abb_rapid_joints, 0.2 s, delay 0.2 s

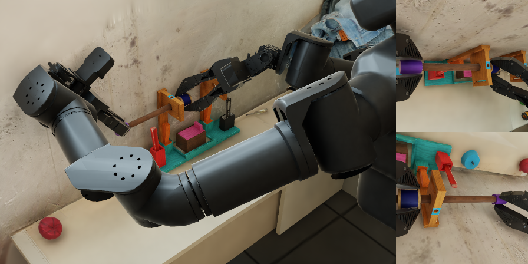R joints -41 -21 61 -117 35 54 50, 519 105 179, 60 52 -61, 71 1 70, 32. L joints -57 62 -47 -78 18 6 -82, 518 298 191, 14 -61 -78, -99 -1 -16, 23. Camera -318 775 904, 60 -51 -61, -65 -76 0
T_ROB_R: MoveAbsJ [-41.2,-20.9,61.0,-117.1,35.4,54.3,49.7], vmax, fine, tool0;
T_ROB_R: g_MoveTo 31.7;
T_ROB_L: MoveAbsJ [-57.2,61.8,-46.7,-78.4,18.2,6.2,-81.7], vmax, fine, tool0;
T_ROB_L: g_MoveTo 22.8;

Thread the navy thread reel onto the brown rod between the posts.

T_ROB_R: MoveAbsJ [-41.2,-21.2,60.6,-117.0,34.6,53.7,49.6], vmax, fine, tool0;
T_ROB_R: g_MoveTo 44.4;
T_ROB_L: MoveAbsJ [-57.1,61.7,-46.7,-78.4,18.2,6.2,-81.6], vmax, fine, tool0;
T_ROB_L: g_MoveTo 2.1;
